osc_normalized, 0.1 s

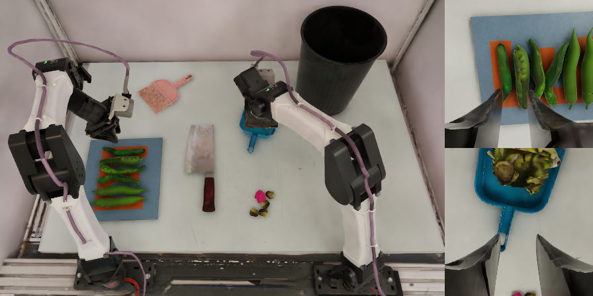R 418 -79 111, 54 -6 -84, -3 -100 6, 38. L 352 323 149, -1 -57 -82, -100 0 1, 26. Camera -174 6 968, 51 3 -86, 2 -100 -2

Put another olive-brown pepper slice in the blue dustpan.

[-0.087, 0.004, -0.009, -0.010, 0.025, 0.113, 0.08, 0.000, 0.000, 0.000, 0.000, 0.000, 0.000, 0.37]
